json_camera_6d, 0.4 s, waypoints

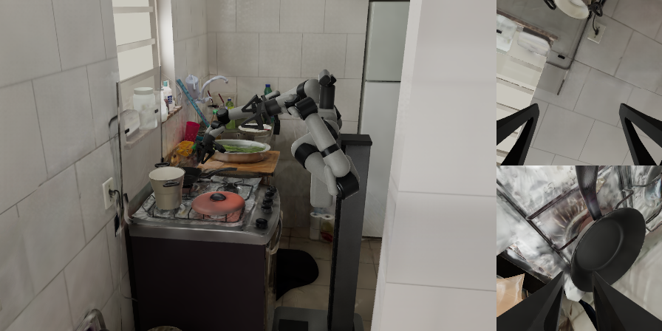R -231 -22 2160, -35 94 -1, -53 -21 -82, 31. L -14 -174 1585, -91 29 28, -2 67 -74, 89. Camera 832, 0 -94 -34
{"right": {"position": [-0.231, -0.022, 2.160], "rotation": [0.772, 0.277, -0.571, -0.532, -0.209, -0.821], "gripper": 0.031}, "left": {"position": [-0.014, -0.174, 1.585], "rotation": [0.404, 0.683, 0.609, -0.018, 0.671, -0.741], "gripper": 0.089}}

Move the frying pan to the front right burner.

{"right": {"position": [-0.239, -0.029, 2.186], "rotation": [0.758, 0.228, -0.611, -0.560, -0.255, -0.789], "gripper": 0.032}, "left": {"position": [-0.014, -0.174, 1.585], "rotation": [0.404, 0.683, 0.609, -0.018, 0.671, -0.741], "gripper": 0.090}}
